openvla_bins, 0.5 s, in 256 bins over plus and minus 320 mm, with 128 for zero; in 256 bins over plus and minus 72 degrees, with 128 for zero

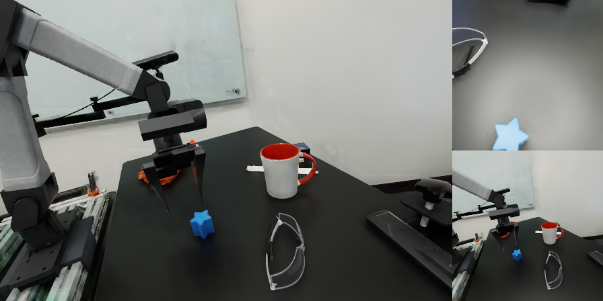R -86 109 455, 35 85 -38, -92 24 -30, 66. Camera 335, -16 -90 -41

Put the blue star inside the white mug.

133 138 124 128 128 128 227
